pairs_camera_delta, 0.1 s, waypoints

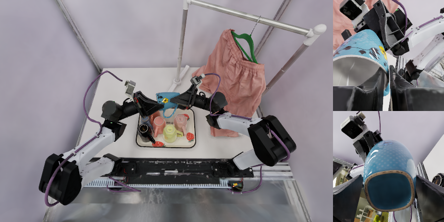R 27 -46 671, -95 -31 -4, -7 11 99, 80. L -25 -27 635, 93 -37 -7, 13 50 -86, 7. Camera 856, -3 -49 -87

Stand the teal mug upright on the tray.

R: position x=+57 y=-12 z=-2 rotation rx=+0.0 ry=-0.1 rz=-0.6 grip=-1 | L: position x=+0 y=+0 z=-2 rotation rx=-0.1 ry=+0.5 rz=-0.1 grip=-7
